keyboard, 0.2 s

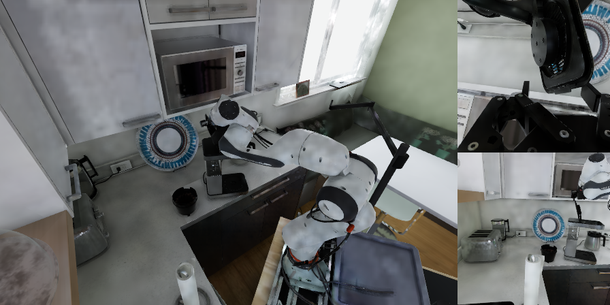R -79 507 932, -24 56 79, -92 14 -38, 71. Camera 1208, 0 60 80, 100 0 0

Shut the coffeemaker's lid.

> d28 f3 w5 k5 j6 x5
